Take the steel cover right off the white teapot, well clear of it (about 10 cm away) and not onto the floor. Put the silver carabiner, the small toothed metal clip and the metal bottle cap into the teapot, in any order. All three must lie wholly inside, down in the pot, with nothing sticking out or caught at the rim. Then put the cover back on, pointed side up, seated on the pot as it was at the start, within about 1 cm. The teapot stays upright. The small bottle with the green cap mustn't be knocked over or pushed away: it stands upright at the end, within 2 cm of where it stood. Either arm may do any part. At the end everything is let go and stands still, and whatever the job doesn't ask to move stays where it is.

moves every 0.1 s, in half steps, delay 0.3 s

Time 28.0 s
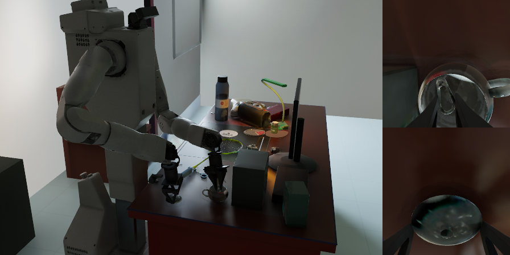C519 R477714624510599497526500597073e391611573 L528708631511592462408524531018e463668742

L499502503502500499507
hold
hold
hold
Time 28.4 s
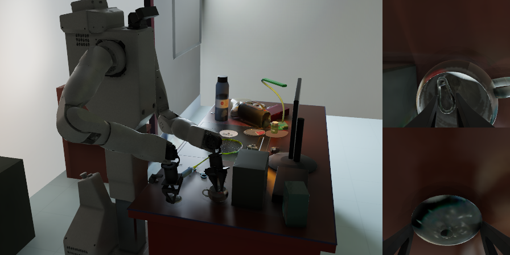C519 R477714624510599497526500597073e391611573 L528710631512592463408524530027e463668742

hold
hold
hold
hold
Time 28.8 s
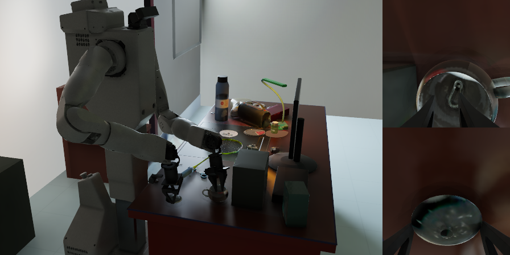C519 R477714624510599497526500597073e391611573 L528710631512592463408524530026e464668742

hold
L500476500
L500450500
L494434513499504498500
L494428524497506497500
L485444544499508498500
L481460556502508499500
L472472562502510499500
